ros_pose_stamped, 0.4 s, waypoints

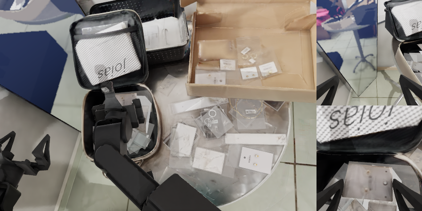R 574 17 66, 67 17 -72, 26 -97 1, 82. L 443 239 117, 93 3 -38, 3 -100 -1, 99. Camera 378 -206 750, 28 16 -95, 14 -98 -13
right_pose: {position: {x: 0.5737, y: 0.0171, z: 0.0662}, orientation: {x: -0.920, y: -0.123, z: -0.368, w: 0.046}}
right_gripper: {position: 0.0819}
left_pose: {position: {x: 0.4434, y: 0.2388, z: 0.1167}, orientation: {x: -0.830, y: -0.009, z: -0.558, w: 0.011}}
left_gripper: {position: 0.0993}

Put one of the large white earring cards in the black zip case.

right_pose: {position: {x: 0.5742, y: 0.0167, z: 0.0392}, orientation: {x: -0.922, y: -0.120, z: -0.366, w: 0.044}}
right_gripper: {position: 0.0758}
